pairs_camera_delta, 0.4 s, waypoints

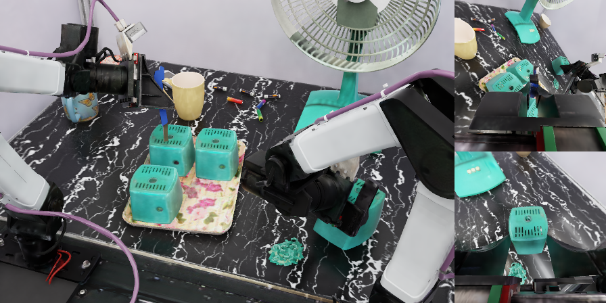R 213 94 906, 69 -3 72, 65 46 -60, 82. L -120 -99 1001, 90 2 44, 44 5 -90, 11. Camera 714, 0 -79 -61

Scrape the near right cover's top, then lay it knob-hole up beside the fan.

R: position x=+8 y=+7 z=+11 rotation rx=+2.8 ry=+2.1 rz=-2.0 grip=-41 | L: position x=+0 y=+1 z=+0 rotation rx=-0.2 ry=+0.0 rz=+0.0 grip=-11
